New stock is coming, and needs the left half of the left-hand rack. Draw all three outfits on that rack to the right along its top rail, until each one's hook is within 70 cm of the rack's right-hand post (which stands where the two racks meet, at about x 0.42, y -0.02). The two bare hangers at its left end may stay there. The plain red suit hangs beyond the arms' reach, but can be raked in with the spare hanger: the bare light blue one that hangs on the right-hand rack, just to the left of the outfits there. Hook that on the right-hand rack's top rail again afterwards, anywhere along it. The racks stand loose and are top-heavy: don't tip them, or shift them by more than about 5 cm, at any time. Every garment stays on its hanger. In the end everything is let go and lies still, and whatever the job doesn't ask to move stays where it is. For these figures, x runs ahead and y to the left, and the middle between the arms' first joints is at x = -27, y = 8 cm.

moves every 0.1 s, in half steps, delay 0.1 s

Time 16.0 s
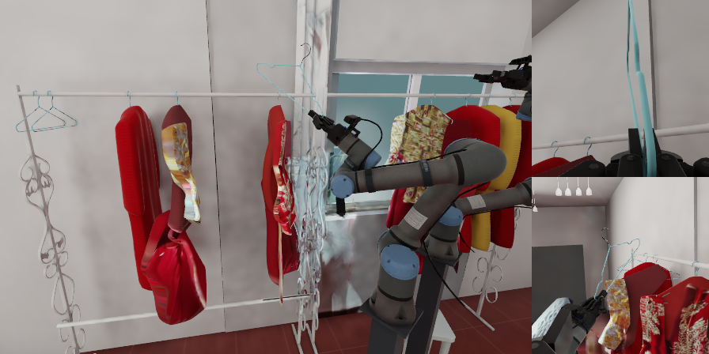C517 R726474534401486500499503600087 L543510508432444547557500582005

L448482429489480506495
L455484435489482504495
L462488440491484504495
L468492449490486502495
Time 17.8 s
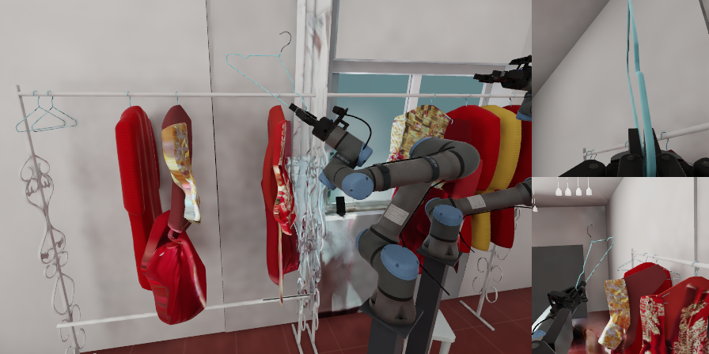C517 R726474534401486500499503600087 L520504486423449539539511591005

L332470473501494484495
L307476472501496482495
L283492472500494480495
L267508474500494478495
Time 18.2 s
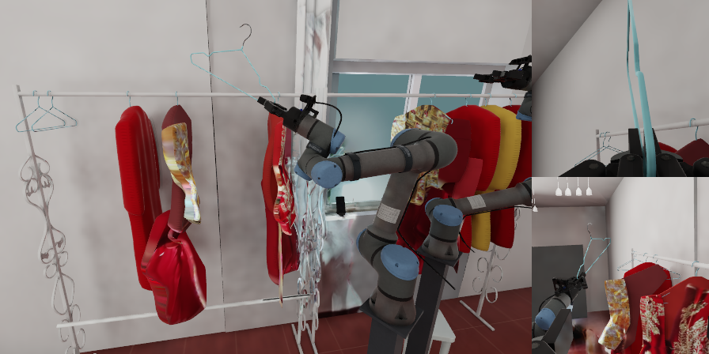C517 R726474534401486500499503600087 L485499480417458536537506593005

L253530478498494478495
L250552481497494476495
L251576487497494476495
L260596493495494476495
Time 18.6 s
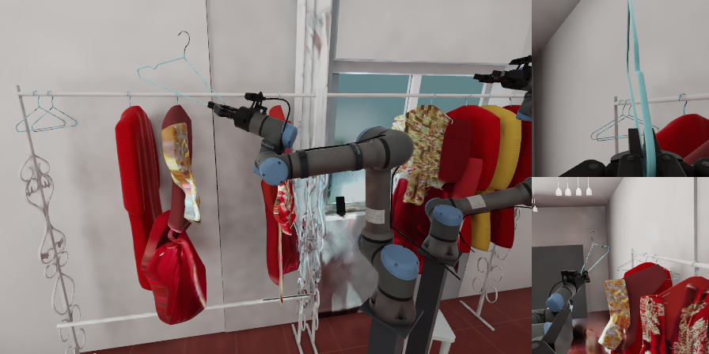C517 R726474534401486500499503600087 L440507476410471532533502594005

L272614499495496476495
L291626504495496476495
L314632507496496478495
L341630510494496481495
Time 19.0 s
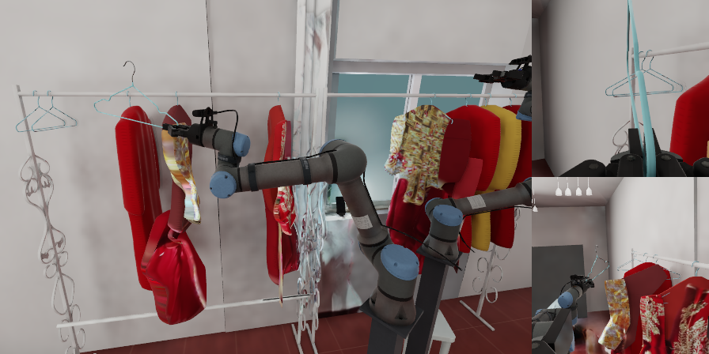C517 R726474534401486500499503600087 L400529476406486530531500595005

L370620511495498483495
L398604509495498487495
L426582508496500491495
L454552507497500494495
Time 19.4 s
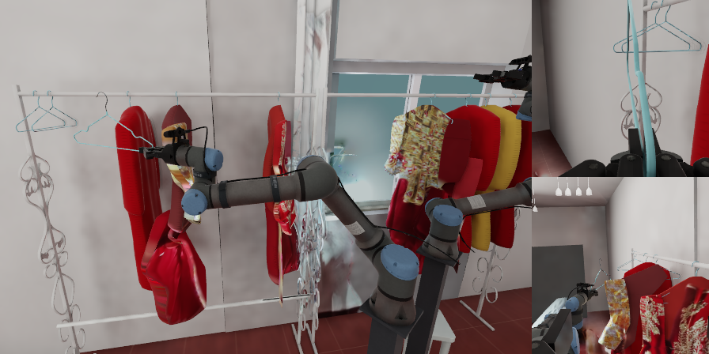C517 R726474534401486500499503600087 L380548478404495529529500596005

L481524506
L497506505
hold
hold
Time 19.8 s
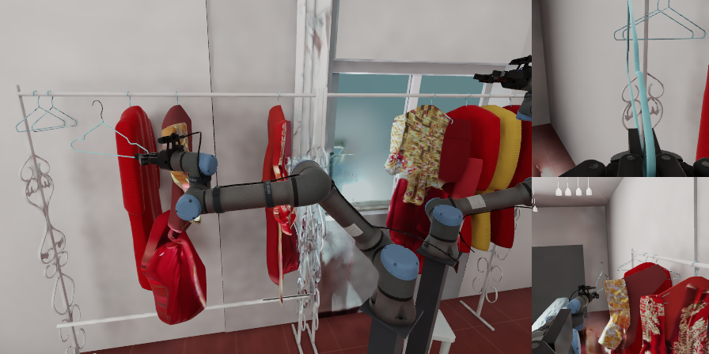C517 R726474534401486500499503600087 L377551478405497529529500596005

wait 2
L496500513500504502495
L490502524502506502495
L488502531503510504495
L486506531502510502495
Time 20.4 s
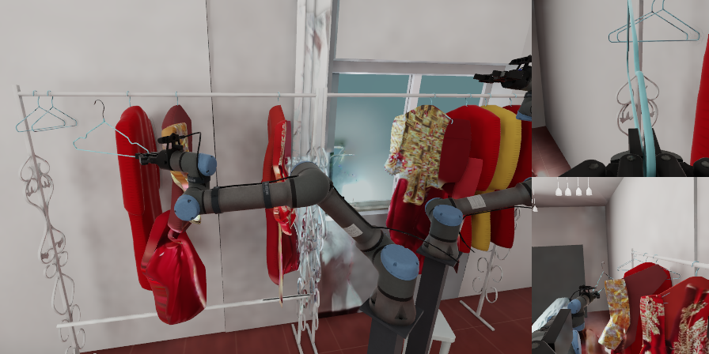C517 R726474534401486500499503600087 L376551482406495532533500595005

L488506531500510502495
L486506531500510502495
L488506531501510504495
L486506531503510504495
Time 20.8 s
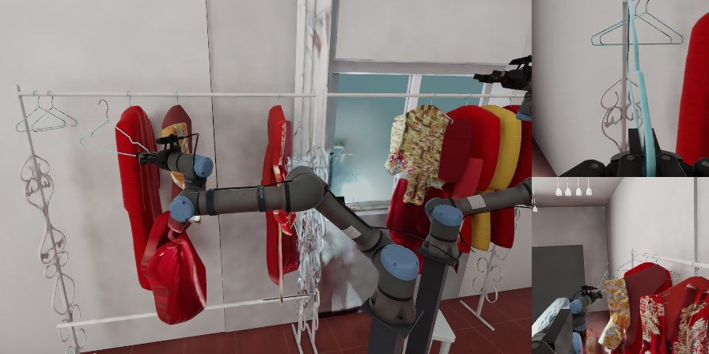C517 R726474534401486500499503600087 L374552487408493539539500592005

L490506522502508502495
L490506522502508502495
L490506524500508502495
L487506529500510502495
